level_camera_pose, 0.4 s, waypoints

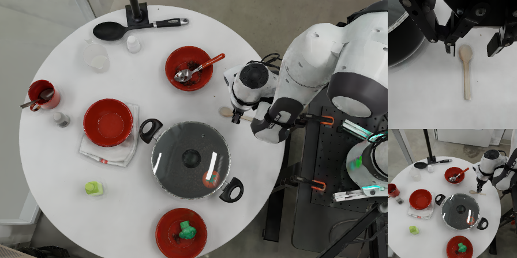R 159 1355 353, 0 100 0, 30 0 95, 57. Camera 1437, 1 98 21, 100 -1 0
R540839338500600500530500595057

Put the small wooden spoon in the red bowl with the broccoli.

R543856338500600500529500596027
